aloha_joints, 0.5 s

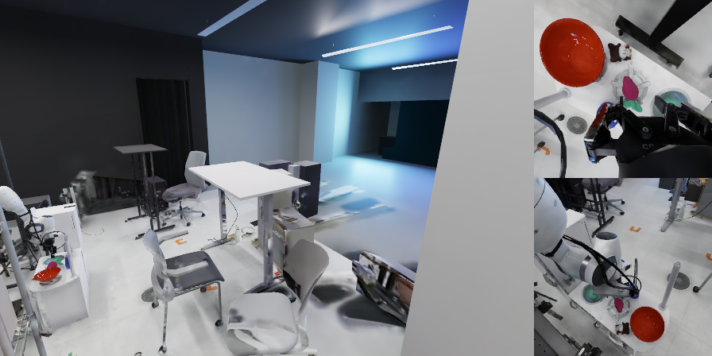R joints 0 68 1 -92 -11 154 -24, 585 8 125, -11 -6 -99, -56 83 1, 70. Camera 1112 -2466 1274, 52 81 -26, 84 -54 0
[-0.007, 1.189, 0.020, -1.612, -0.189, 2.686, -0.420, 0.80]

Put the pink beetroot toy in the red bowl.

[0.038, 1.475, -0.015, -1.258, -0.230, 2.566, -0.496, 0.79]
